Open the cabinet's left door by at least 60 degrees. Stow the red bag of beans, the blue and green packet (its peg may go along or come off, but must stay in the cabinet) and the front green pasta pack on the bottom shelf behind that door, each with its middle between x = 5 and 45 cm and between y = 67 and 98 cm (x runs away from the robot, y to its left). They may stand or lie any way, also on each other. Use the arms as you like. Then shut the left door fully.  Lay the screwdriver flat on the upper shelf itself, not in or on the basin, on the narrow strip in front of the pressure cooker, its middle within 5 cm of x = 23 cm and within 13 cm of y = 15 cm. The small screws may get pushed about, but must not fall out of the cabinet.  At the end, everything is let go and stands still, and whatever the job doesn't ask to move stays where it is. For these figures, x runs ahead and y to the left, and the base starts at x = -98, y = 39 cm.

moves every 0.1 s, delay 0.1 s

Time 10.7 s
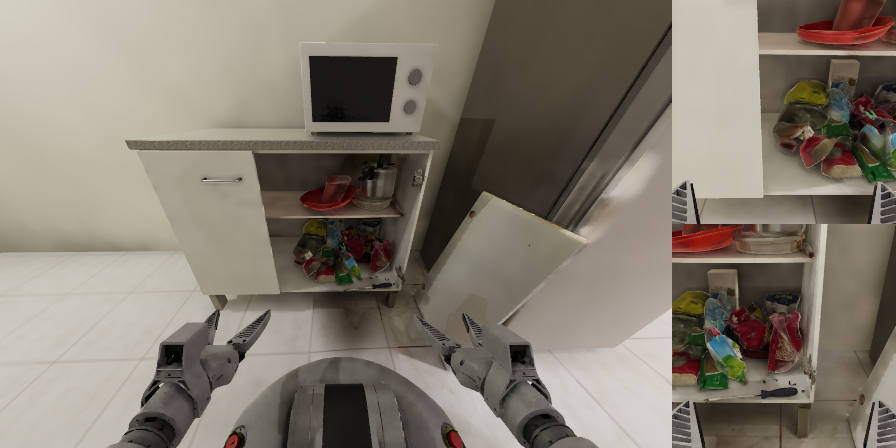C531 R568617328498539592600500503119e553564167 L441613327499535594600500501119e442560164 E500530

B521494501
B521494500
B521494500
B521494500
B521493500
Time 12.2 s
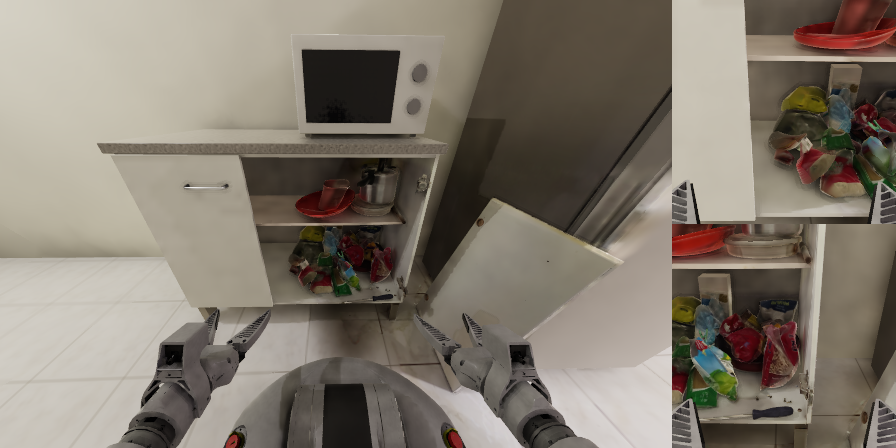C531 R568618330498539592600500503119e552564170 L440613329499535594600500501119e441561166 E500530

B520494501
B521494501
B521494500
B521494500
B521493500
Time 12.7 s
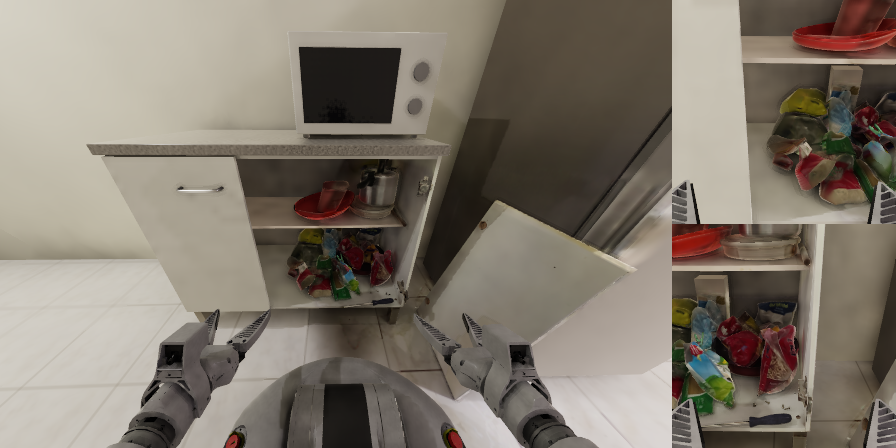C531 R571617328498539592600500503119e555563167 L443612327499535594600500501119e444559164 E500530

B521493500
B521493500
B521494500
B521494501
B521494501
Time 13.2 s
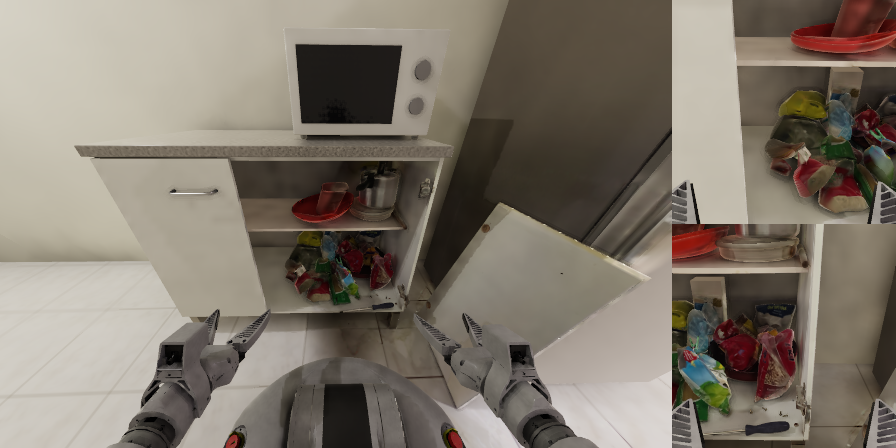C530 R563617329498539592600500503119e547564169 L435613329499535594600500501119e436560165 E500530

B521494501
B521493500
B521493500
B521493500
B521494500
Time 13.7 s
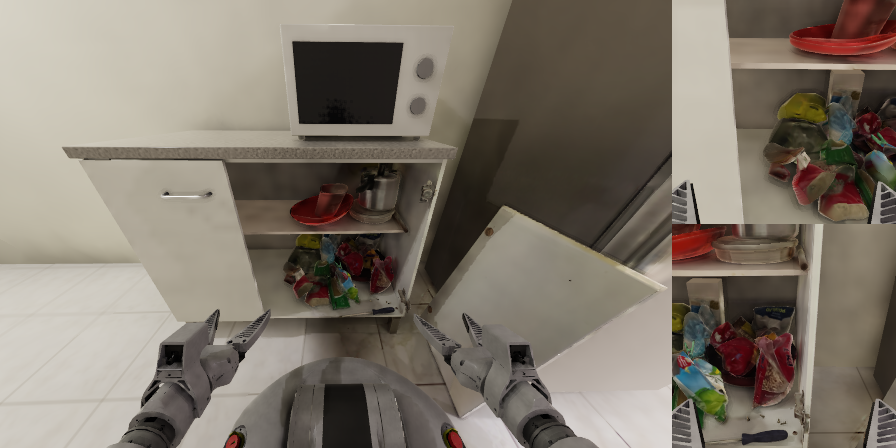C530 R569615329499539592600500501119e551561168 L441610329500535594600500499119e440558166 E500530

B521494500
B521494501
B521494501
B521493500
B521493500
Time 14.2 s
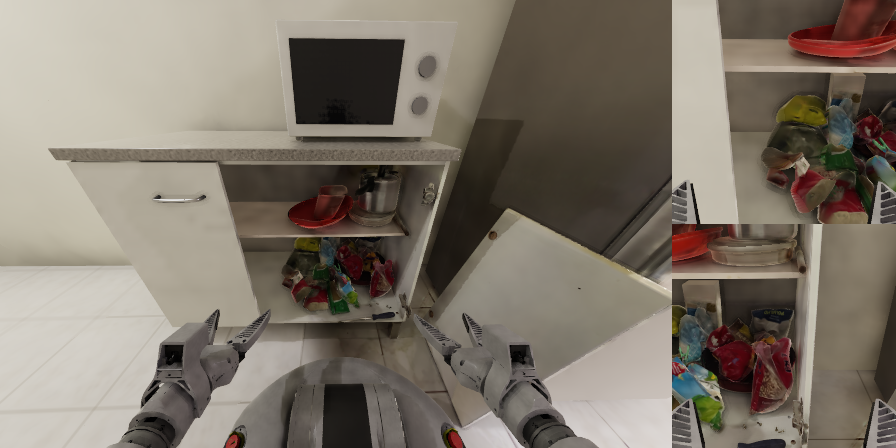C531 R570618328498539592600500502119e554564168 L442613328500535594600500500119e442560165 E500530

B521493500
B521494501
B521494501
B521494500
B521494500
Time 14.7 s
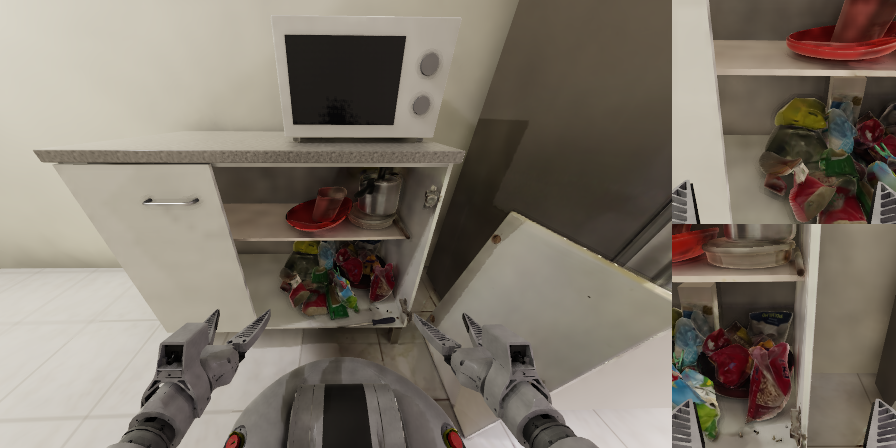C531 R566619327498539592600500502119e550565167 L438614327499535594600500501119e439561163 E500530

B521493501
B520493501
B520493500
B520494500
B521494500
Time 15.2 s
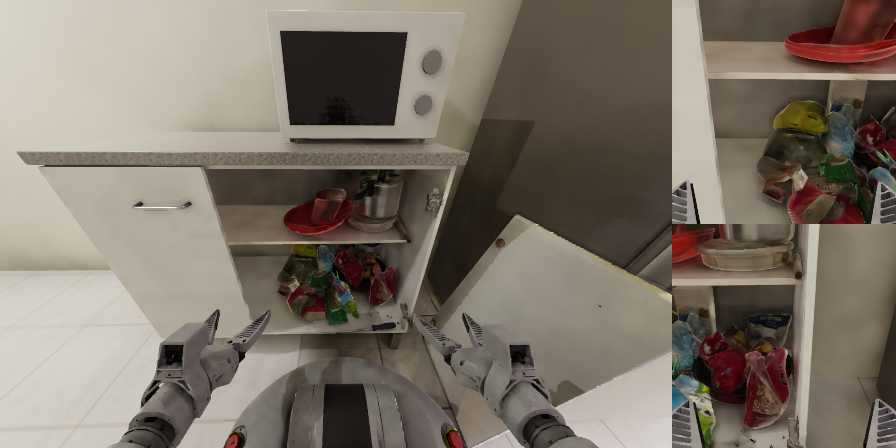C531 R569618323498539592600500502119e553564163 L442613323499535594600500501119e442560160 E500530

B521494500
B516495500
B511496500
B507497500
hold
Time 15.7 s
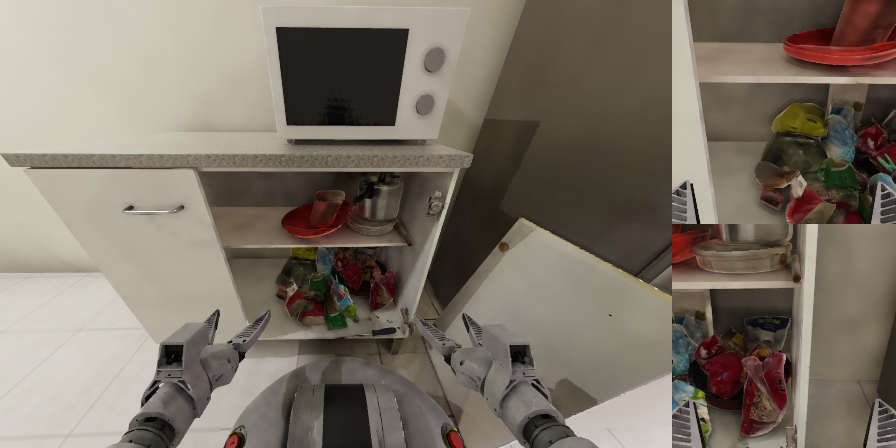C530 R569617325497539592600500503119e554563165 L441612324499535593600500501119e442560160 E500530

hold
hold
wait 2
R499504502499499498500 L499504504499499503500
R498508504497498495500 L499507508498498506500
R496515508494495490494 L499513516497498511500
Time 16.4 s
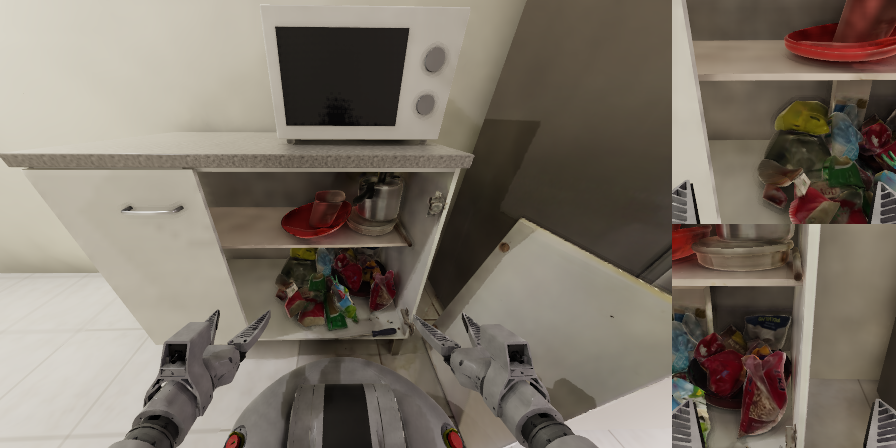C530 R569618325497540592600498504119e555565165 L441614324497537593600503502119e442563162 E500530

R494519512493492487494 L497517522495497516500
R492520514492491487492 L497520525494497517500
R492520515492491486500 L497519526494497516500
R492519516493490486493 L497519527493497516500
R492520515493489487496 L496518528492497516500
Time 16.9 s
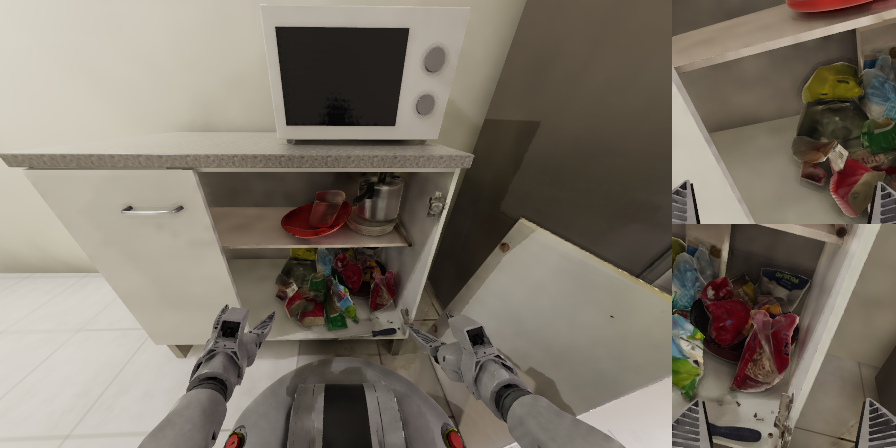C530 R566630330496554584595477519106e569580175 L439625334480545587595530506119e437585179 E500530

R492521515492489487493 L496518528492497515500
R493521515492489486495 L495517529492498515500
R494520516493488486492 L494517529491498515500
R495520516493488487495 L494517528490498514500e512525570
R496520517493488487493 L494516528490499512500e532518553
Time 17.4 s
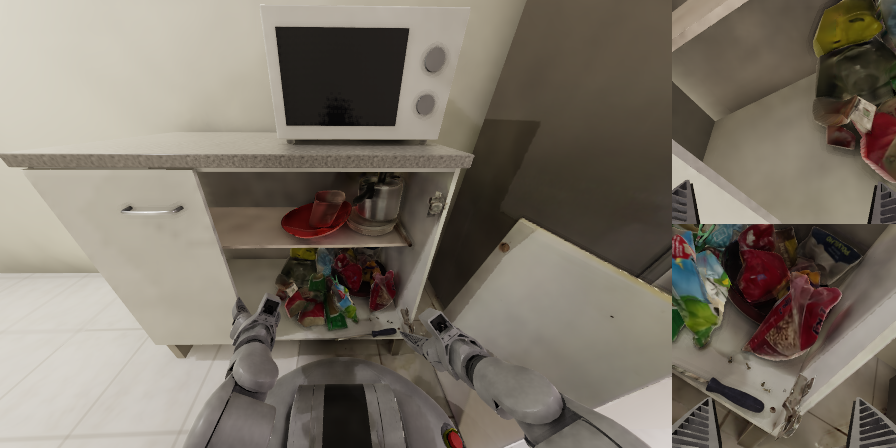C530 R562643335495567574582461542093e588594196 L437637346464553577583555501119e437606212 E500530

R497520518493487487495 L497518527490499510500
R498519518493487487493 L497518525491500508500
R498519517493487488495 L495513525492500507500
R498519518493487489493 L485506523495500506500e508502526
R500519519493487488495e508503543 L484505522496501505500
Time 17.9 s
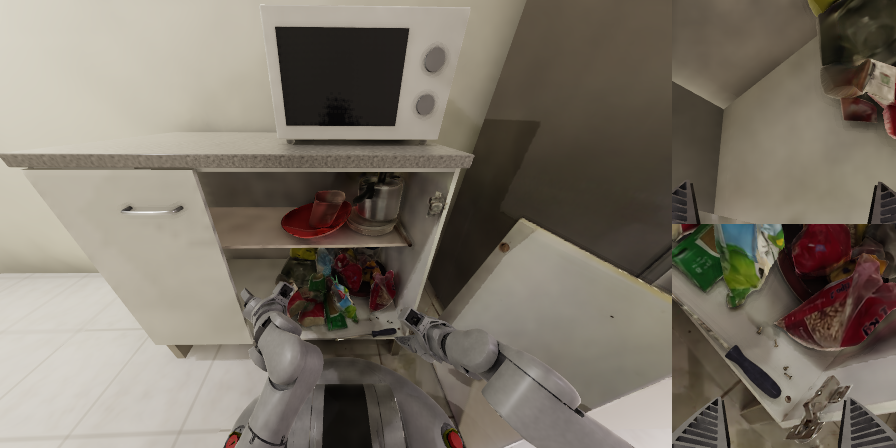C530 R558656340493579562560454565081e604597223 L432645358453557567573568492119e447611233 E500530

R499518519493487489493e508500546 L483501520497502505500
R496519519493486490495 L480499520497501505500e503500512
R500516523494486490493 L483498514498500504500e512500503
R500516523494486490495 L498503509
R498516522494485491493 L499501504
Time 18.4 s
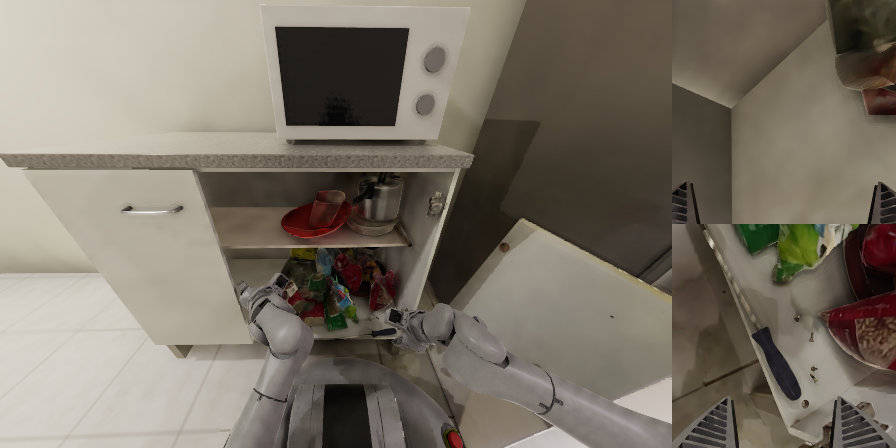C530 R555670345494588547533457584068e609595245 L423646366450557565567573487119e448611240 E500530

R498514525494485492495e497496533 L499500502e516500492
R498514523494486493492e493499528 Le520500489
R494517515494487495495 L505504499
R496511513497490496500 L502503498
R497508511497492497495 L499501498
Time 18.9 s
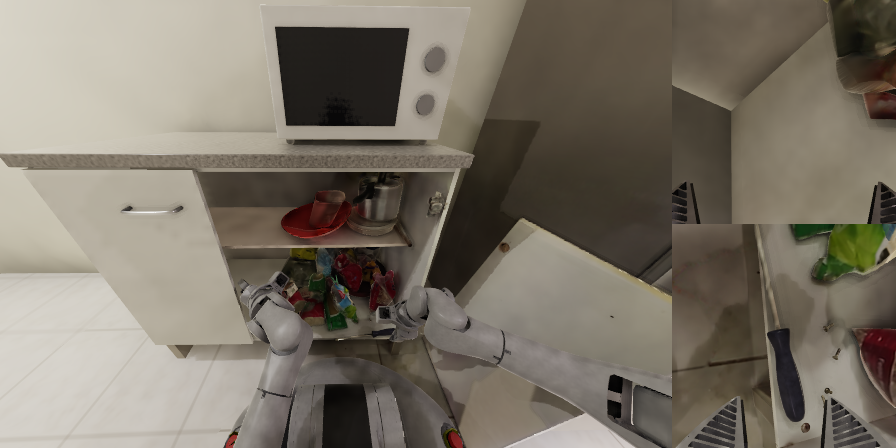C530 R553679352496594535507466594056e608593259 L423645367451557565568573487119e453611238 E500530

R497508507496493497495
R497507507497494498500 Le509499494
R497505506498494498500 Le509499494
R497505503498495499500e501493512
R498504503499497499500e502493511
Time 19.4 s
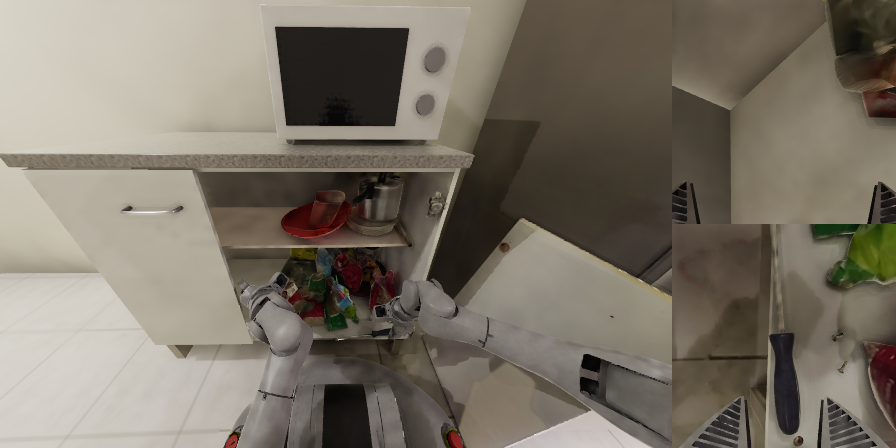C530 R552684355496596529494471595051e606592266 L423646367451558565568573487119e455611237 E500530

R501501507500497499500
R499503505499497499500
R498505503498497499500
R497503501498497499500
R498501500
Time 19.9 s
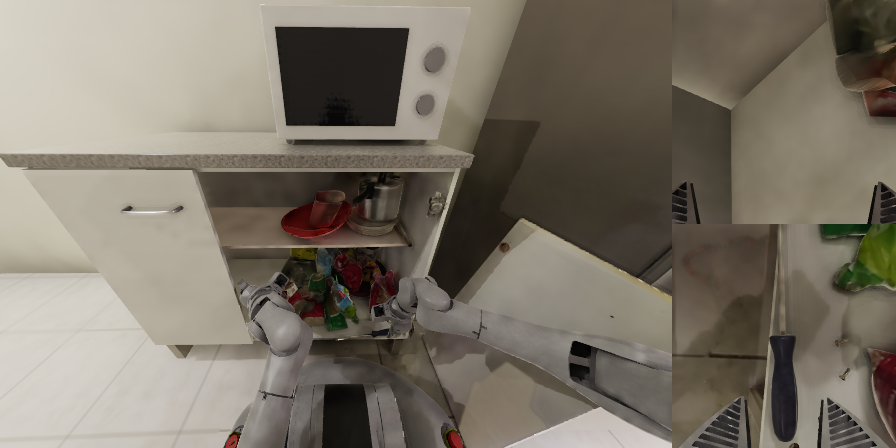C530 R552686357497596526488473596051e605590270 L423646367451558565567573487119e455611237 E500530

Re503496503
Re503496502
R501498502
hold
hold
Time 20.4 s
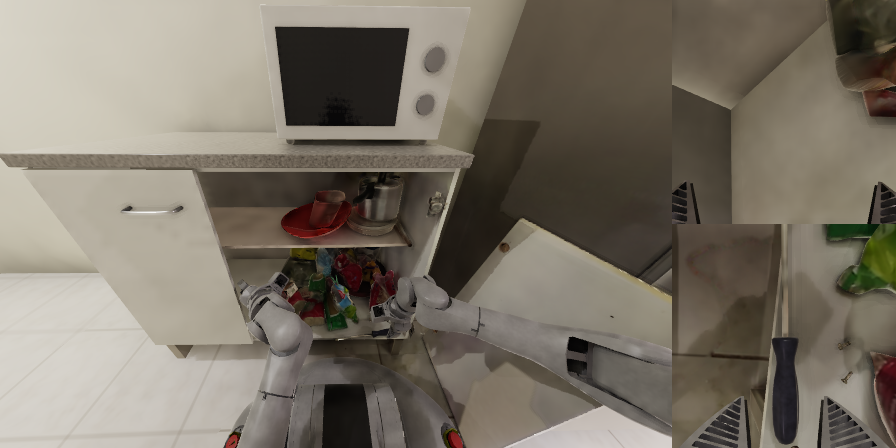C530 R551686357497597526487474596051e605590271 L423646367451558565567573487119e455611237 E500530

hold
hold
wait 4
R500507503497501500500
R500514506494501500500
R498518508492500499500
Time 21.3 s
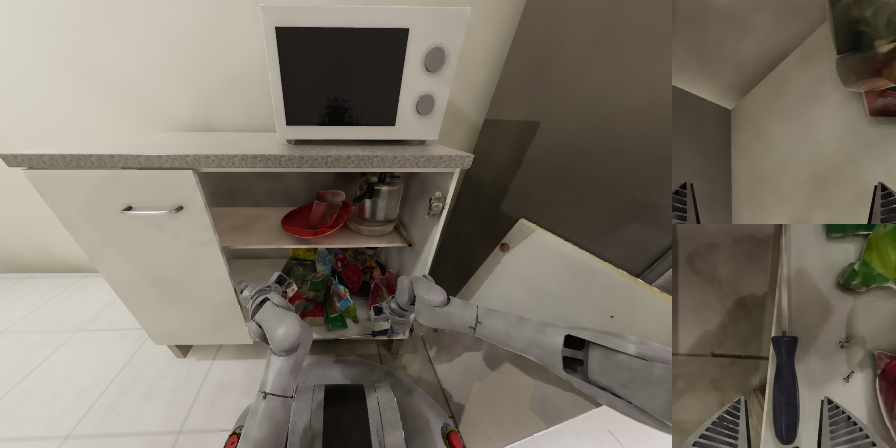C530 R552688357497597523488477597051e604590273 L423646367451558565567573487119e455611237 E500530

R498518507493500499500
R497514508495500500500
R498511504496500500500e492496515
R498509502e496495511
R500504508
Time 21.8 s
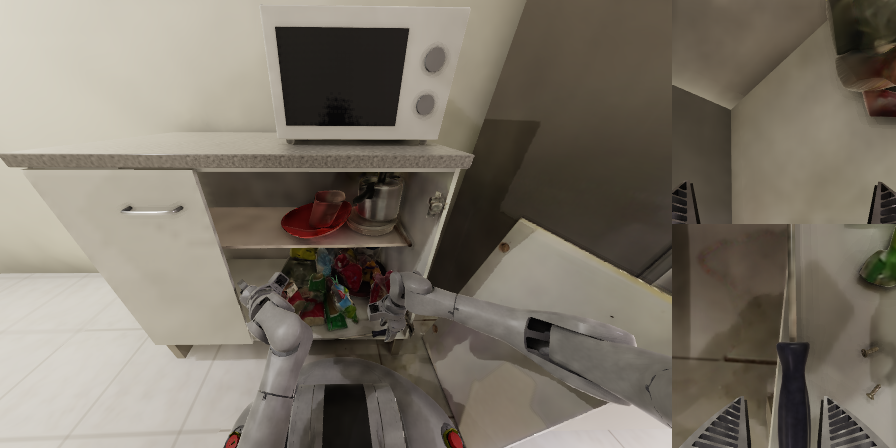C530 R551697359498599513488487598051e597590280 L423646367451558565567573487119e455611237 E500530

R499506504
R499507500
R499507499
R498505499
R498506498e499497504
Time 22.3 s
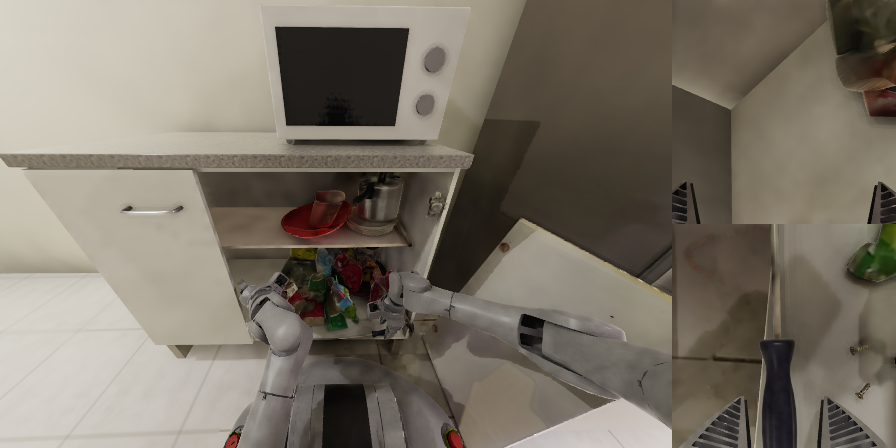C530 R551699362499599514488486598051e596590282 L423646367451558565567573487119e455611237 E500530

R499507498e500497504
R501502504
R501501502
hold
hold
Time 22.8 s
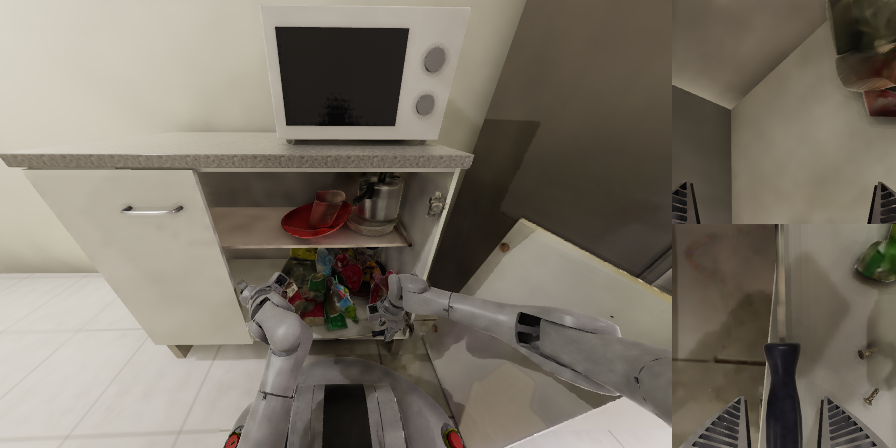C530 R551701361499599513488487598051e595590283 L423646367450558565567573487119e455611237 E500530

hold
R499500500499500500494
R499500500499500500494
R499500499500500500488
R500500498500500500488
R501500499500500500488
R501501500500500500488
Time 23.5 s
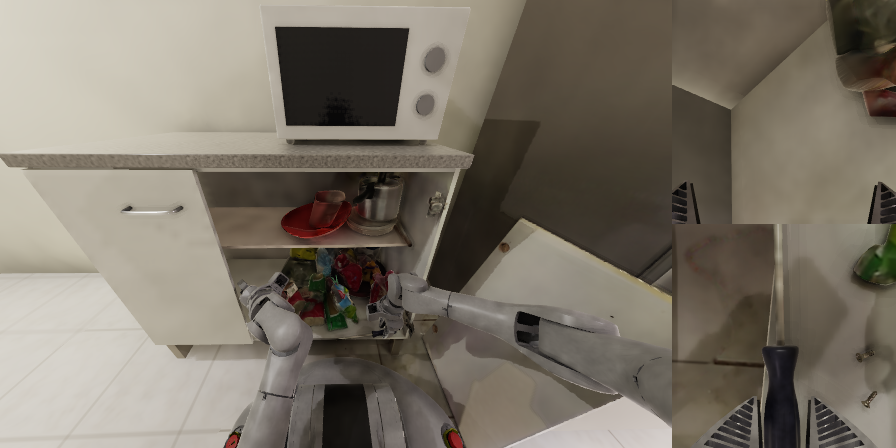C530 R551701361498599513488487598031e595590283 L423646367450558565567573487119e455611237 E500530

R501501500500500500488
R500500499500500500488
R500500499500500500494
R500500500500500500494
R499495500500500500494
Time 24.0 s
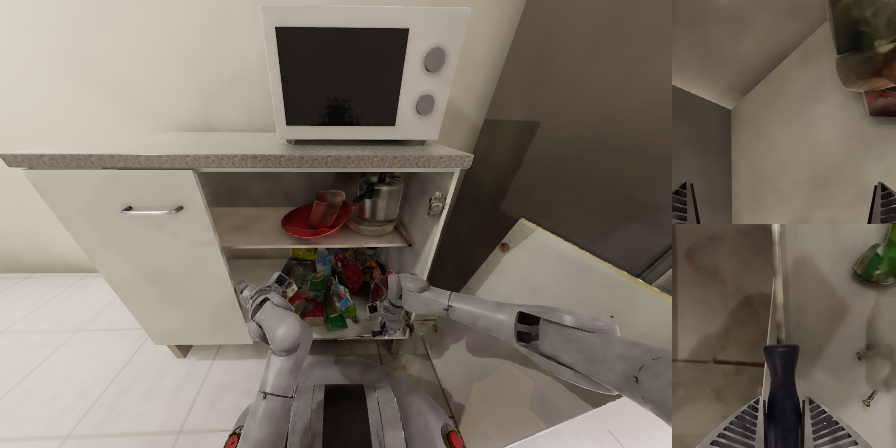C530 R551701361498599513488487598025e595589283 L423646367450558565567573487119e455611237 E500530

R497490500500500500504
R494475501503501500500
R493463504506501500500
R495453505511500501500
R498447506516501502500
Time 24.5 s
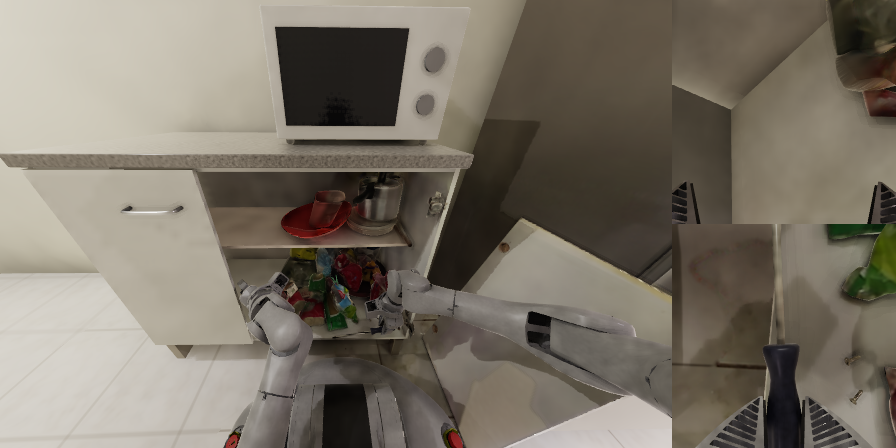C530 R548690360498598518489482598025e600587281 L423646367450558565567573487119e455611237 E500530

R500446503518501502500
R500447500518501501500
R500446502518502501500
R499446504518502502500
R499446507517501502500
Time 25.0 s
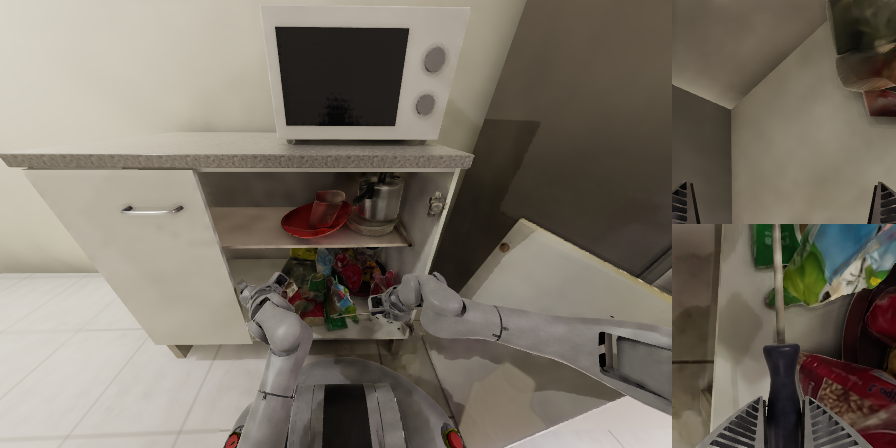C530 R546663362495588548491452587025e612583271 L423646367450558565567573487119e455611237 E500530

R500445509516501501500
R501445514515501501500
R500446517514501501500e503501492
R501447524512501501500e498503498
R498458520508501501500
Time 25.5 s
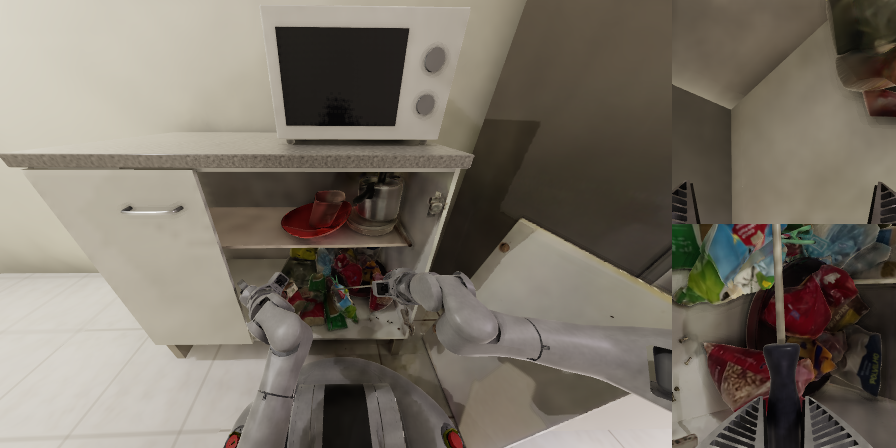C530 R547635370494571570494430571025e617580268 L423646367450558565567573487119e455611237 E500530

R498455529507501501500
R499452537506501501500
R500452541505501500500
R499454542504500500500e488493528
R498454541504500500500e487493527
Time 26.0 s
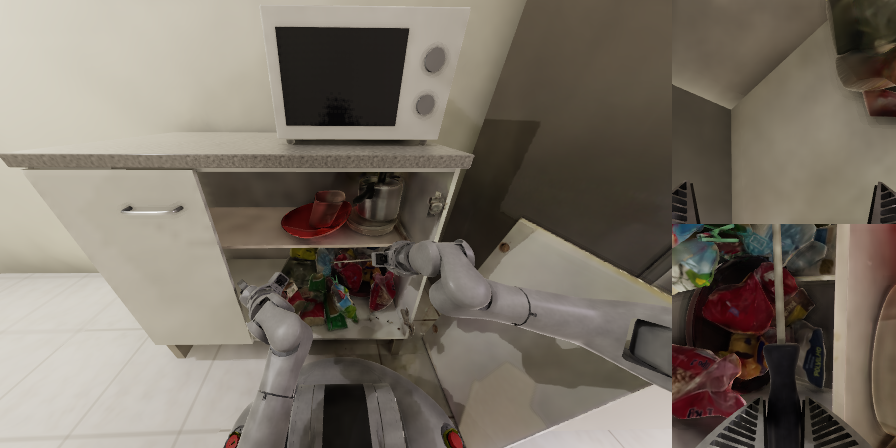C530 R547614385495565576496424565025e614577276 L423646367450558565567573487119e455611237 E500530

R498461535503501500500
R498468527
R498475519
R498487509
R499492505
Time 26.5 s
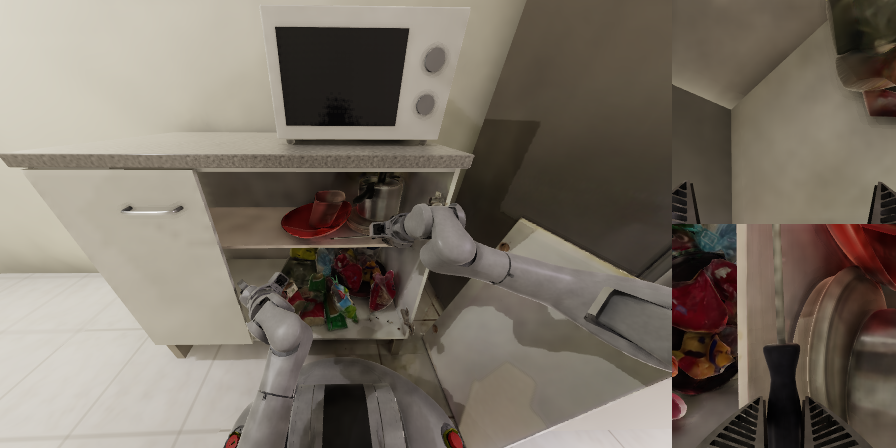C530 R546601398496562578497422562025e609574286 L423646367450558565567573487119e455611237 E500530

R500496502
R500496501
R500496501
R500496501
R500497501
R499498500
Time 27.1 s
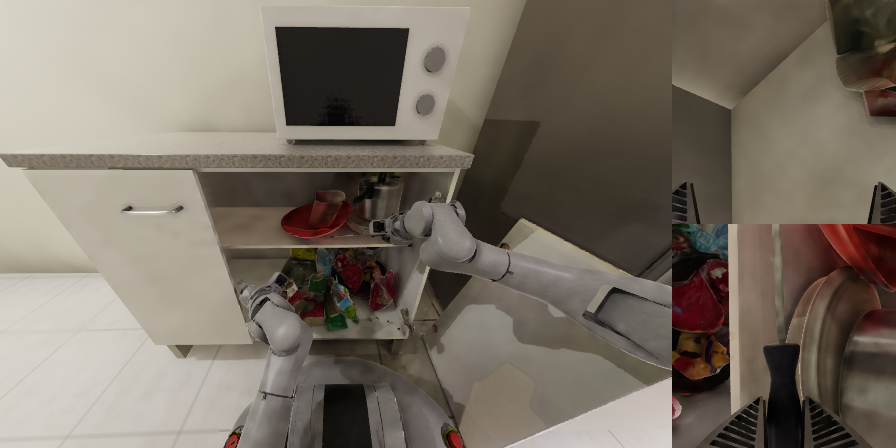C530 R546600399496562578497422562025e609574287 L423646367450558565567573487119e455611237 E500530

hold
hold
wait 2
R500503505499501500500
R500506509497501500500
R500511512495501500500
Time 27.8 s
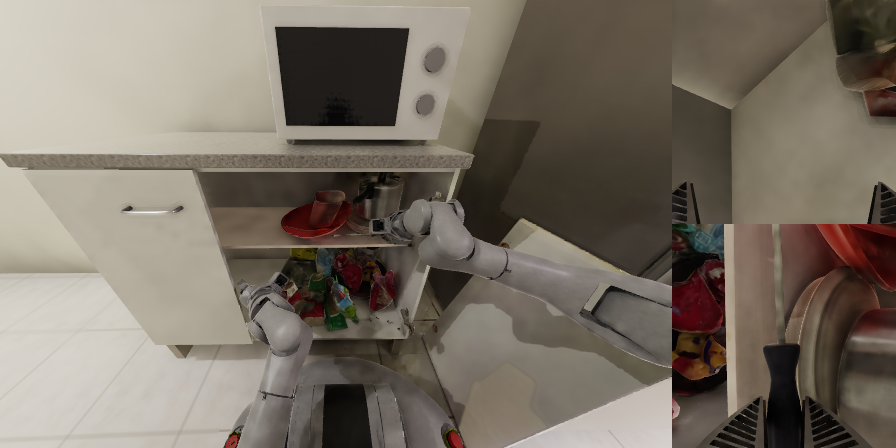C530 R546600400496563578497422563025e608573288 L423646367450558565567573487119e455611237 E500530

R499512512495501500500
R499509511496501500500e494491513
R498508508496501500500e497489511
R501501510
R500503507
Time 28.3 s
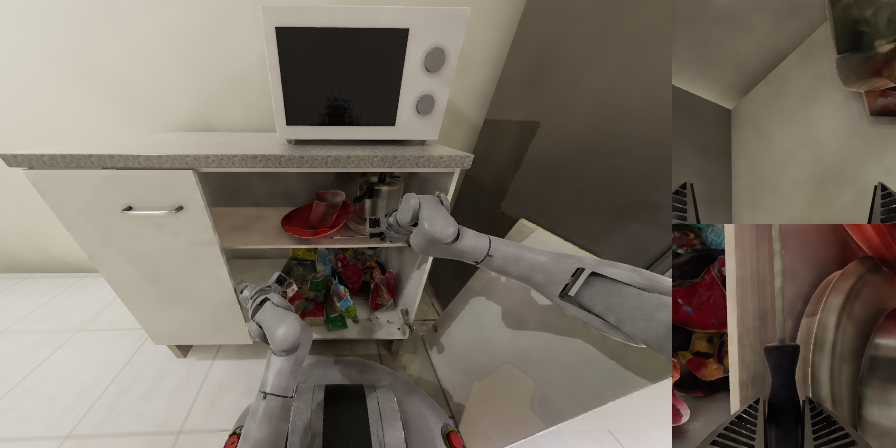C530 R546605405498569573498427569025e605571293 L423646367450558565567573487119e455611237 E500530

R499507503498500500500
R499508502e500494505
R499507503e501492505
R502500505
R503501503
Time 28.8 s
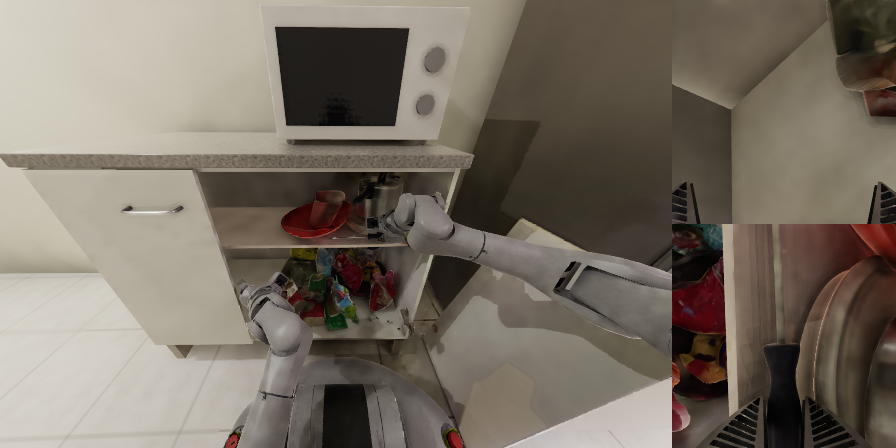C530 R545608407498570571498429570025e605570294 L423646367450558565567573487119e455611237 E500530

R502505500
R501505500
R501504499
R500503499
R500503499
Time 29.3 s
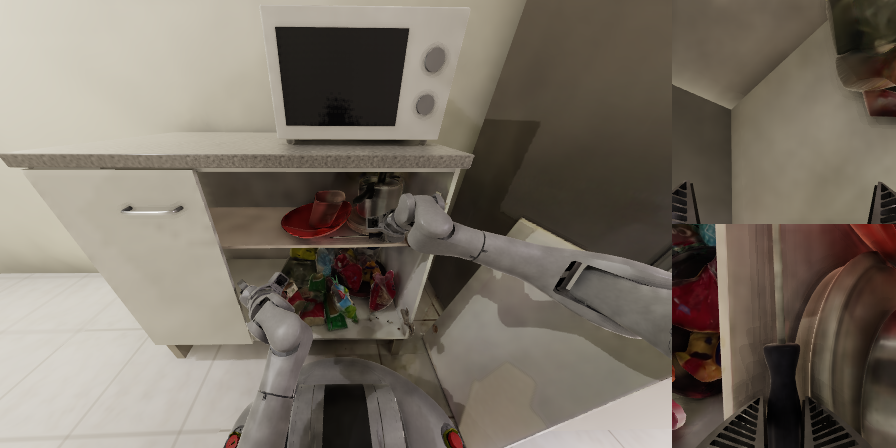C530 R546608407498569572499428569025e605570294 L423646367450558565567573487119e455611237 E500530

R500503499
R500503499
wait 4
L499500498
L498500496500501500500
R501500500499501500514 L497500482
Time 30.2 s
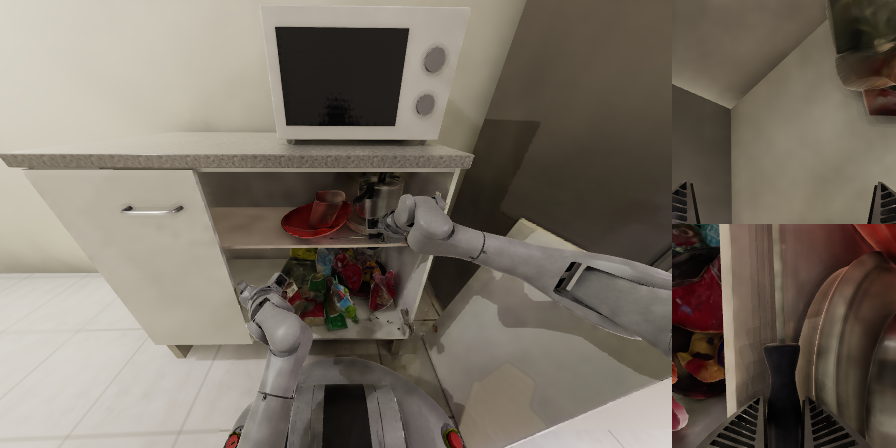C530 R545608407498570572499428570025e605570294 L423646366450558565567573487119e455611237 E500530

L496501469
R500497501500500500496 L498502477
L496503475
R500499500500500500504e503493502 L496501468500501500500
R500499500500500500512e503492502 L495501461
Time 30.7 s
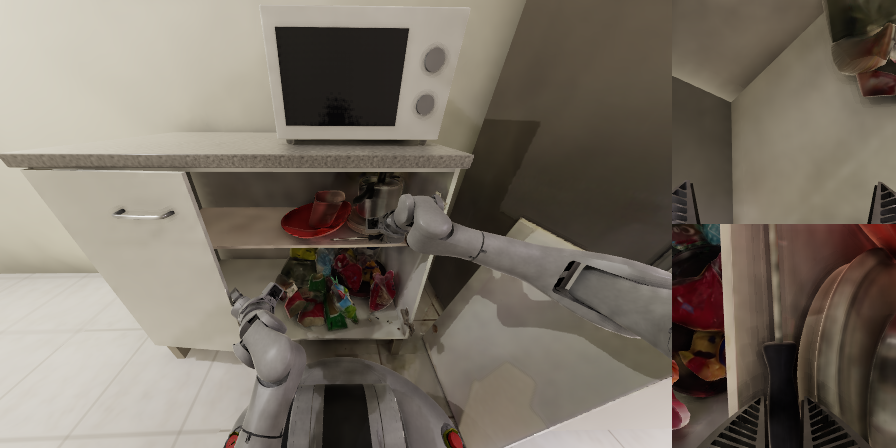C530 R546609407498571571499429570026e605569295 L422645355452557566567573486119e453610224 E500530

R501495502501500500507 L496502474e502494472
R500498498 L495502475e501492472
R500497496 L494500469500501500500
R500496495 L492501462
R501497498 L494501475
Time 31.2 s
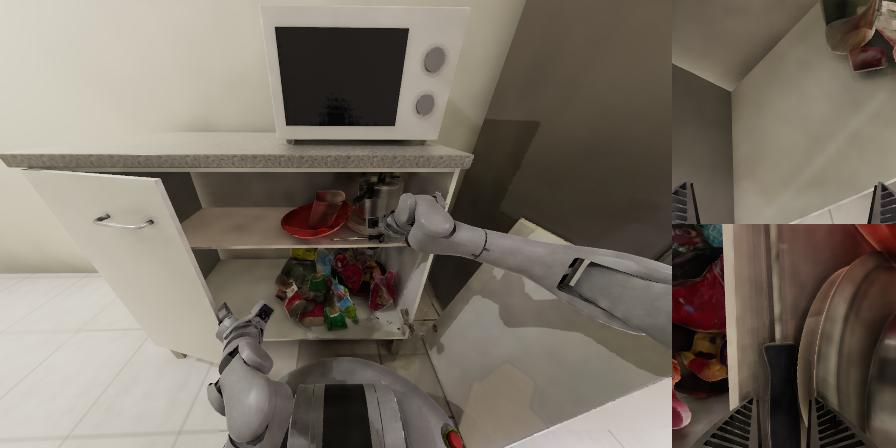C530 R545608406498570571499429570034e606568295 L420645340452557567567573486119e451606207 E500530

R501495495 L493502476499502500500
R501493491 L491501470
R501492490 L487501462499502501500
R501496494 L491501475
R501496488503500500500 L491501476499502501500
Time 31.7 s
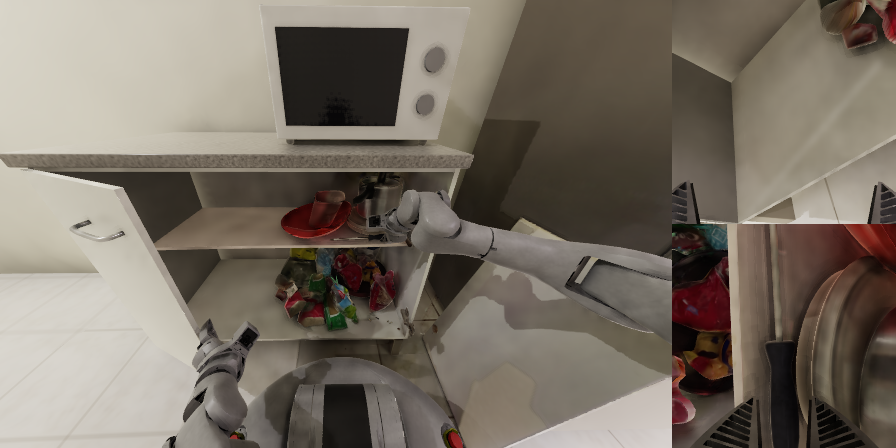C530 R545605403498570571499429570034e608566294 L416646326454557568566573483119e446596189 E500530

R502496479505499500500e516495487 L489500472
R502498474505498500500e518496483 L484501464499502500500
R504498485 L490501477
R505501481504499500500 L490501477499502500500
R506501471506499500500 L486500473500503500500
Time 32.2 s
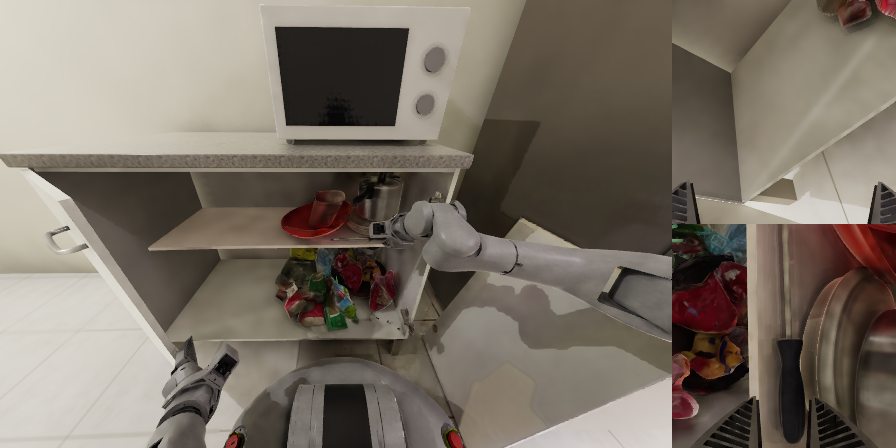C530 R546601395496564577498423564034e613565288 L411646314456558569566573481119e442583175 E500530

R507504463506498500500 L481500466
R505504477503499500500 L491501478
R508506478501499499517 L490502479500502500500
R510503473502498500517 L483500475500503499500
R512503468503497500510e519503455 L478502467
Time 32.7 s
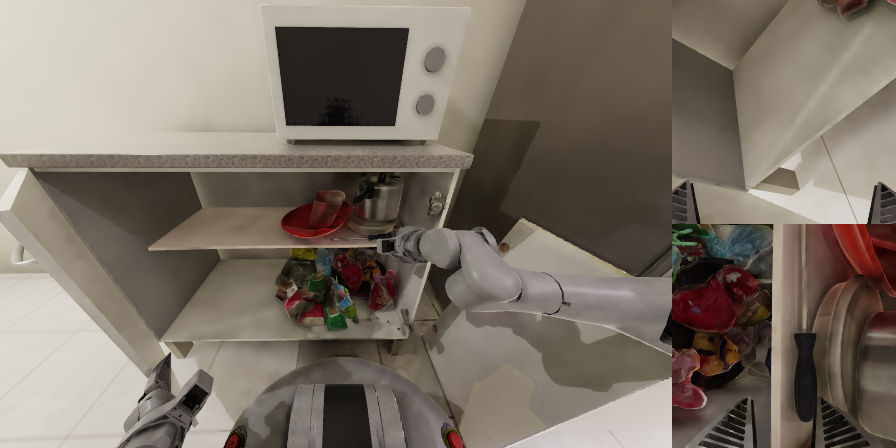C530 R548600382493557582496418556045e621567276 L403645302459557571565573479119e439566164 E500530

R508510477e510506468 L489503479499501500500
R508520473496498499518 L487503480499502500500
R511509472498497500517 L480502477
R514510467499497500509 L475502471499502500500
R510515475498498499500e513480470 L487503481
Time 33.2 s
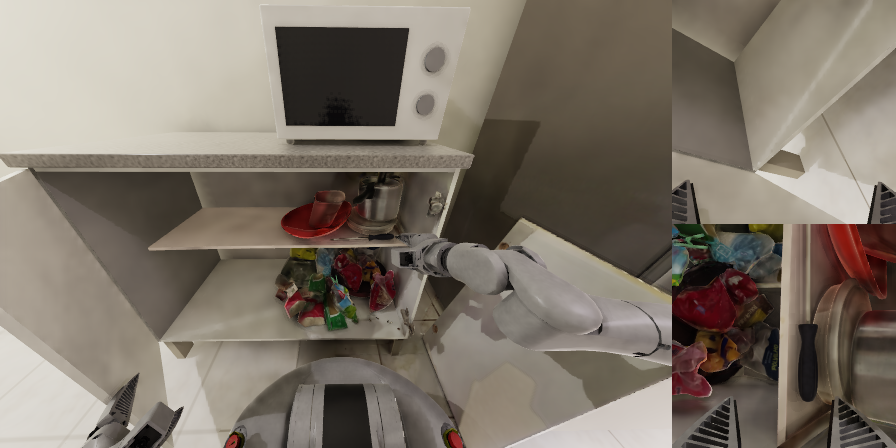C530 R553598372489553584494415553066e629564260 L394645291461557572564573477119e437550158 E500530

R511515474497498498518e507486471 L485504481
R504525472495499499518 L477502479500501500500
R508528469494497500509 L483502483
R512517469497496501500e489533417 L485502483500501499500
R515524470495497501500e489534422 L489501489
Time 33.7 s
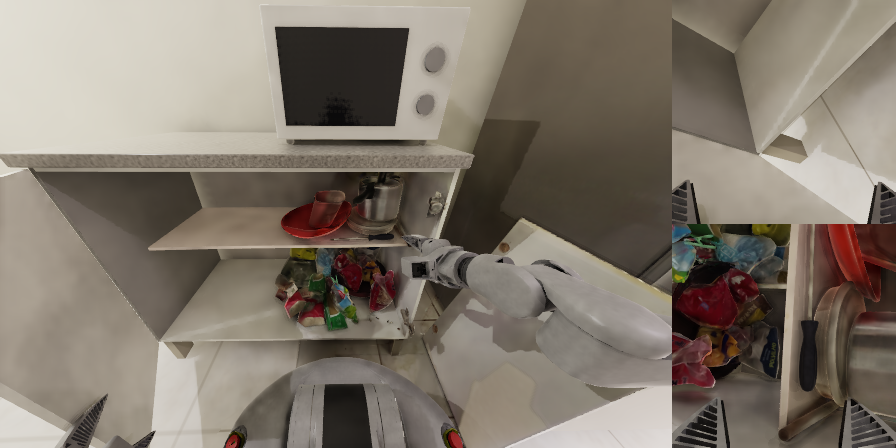C530 R554595365486550585491414549083e632558246 L385645282463557573563573475119e435541156 E500530

R528529459494498500517e482532400 L482502485499501500500
R536531450494499498517e475523388 L476501483500502500500
R533531451493499498510e474511400 L477502482
R525530452493498500519e471500413 L480502485499501500500
R512518462497497502518 L481501487500502500500e487491503
